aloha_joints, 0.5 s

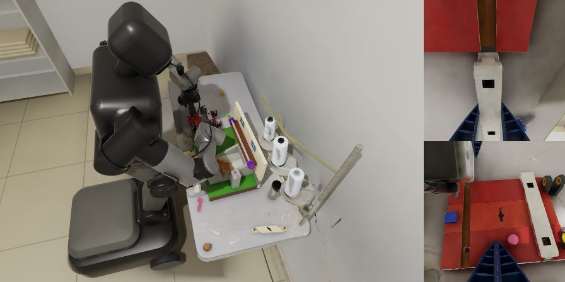R joints -45 -17 72 -76 115 -31 55, 268 187 24, 1 73 -69, 100 0 1, 0. L joints -20 66 -51 -115 -140 -81 -57, 222 369 20, 0 26 -97, -100 -5 -1, 21. Camera 115 -677 1085, 14 58 -80, 97 -23 0
[-0.341, 1.158, -0.895, -2.010, -2.438, -1.409, -1.000, 0.21, -0.792, -0.299, 1.252, -1.328, 2.013, -0.546, 0.958, 0.00]

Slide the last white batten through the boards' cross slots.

[-0.433, 1.151, -0.999, -2.022, -2.426, -1.420, -1.074, 0.00, -0.791, -0.303, 1.260, -1.321, 2.017, -0.556, 0.961, 0.00]
